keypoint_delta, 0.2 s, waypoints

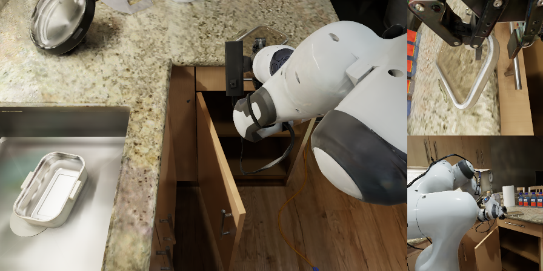R 148 618 770, -4 61 79, 4 80 -60, 39. Camera 624, 0 78 63, 100 0 0

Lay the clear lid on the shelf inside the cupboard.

R499498500501508495499492507
